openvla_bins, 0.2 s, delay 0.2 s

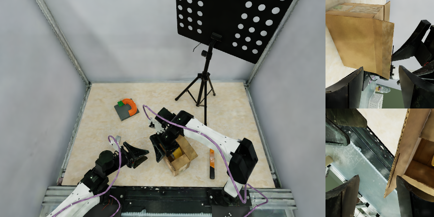R -1 218 818, -45 66 60, 69 -18 70, 59. L -87 218 846, 76 -36 54, 19 -67 -72, 54. Camera 986, -3 -54 -84

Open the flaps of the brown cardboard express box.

121 136 132 136 137 122 174 128 128 128 128 128 128 157
